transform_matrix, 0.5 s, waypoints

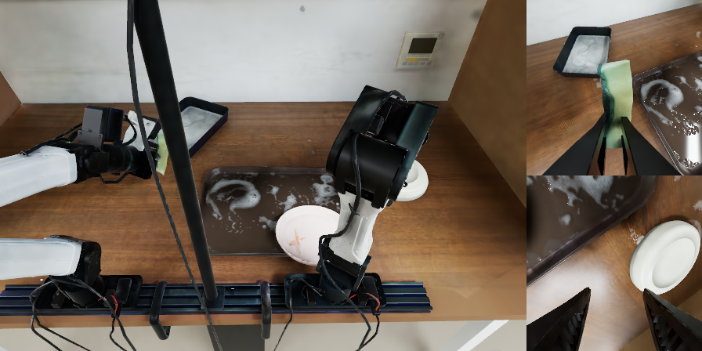R 241 -403 75, 26 -16 -95, 80 -52 31, 69. L 285 154 146, 70 -30 -65, -40 -92 0, 17. Camera -318 -102 693, 71 -1 -71, -1 -100 0
right matrix: 0.543 0.797 0.263 0.241 0.840 -0.518 -0.163 -0.403 0.007 0.309 -0.951 0.075; gripper: 0.069
left matrix: 0.598 -0.398 0.696 0.285 -0.258 -0.917 -0.303 0.154 0.759 0.002 -0.651 0.146; gripper: 0.017

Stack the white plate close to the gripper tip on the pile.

right matrix: 0.674 0.733 -0.091 0.249 0.737 -0.662 0.134 -0.307 0.038 -0.158 -0.987 0.088; gripper: 0.035
left matrix: 0.597 -0.398 0.696 0.285 -0.258 -0.917 -0.304 0.153 0.759 0.002 -0.651 0.146; gripper: 0.000
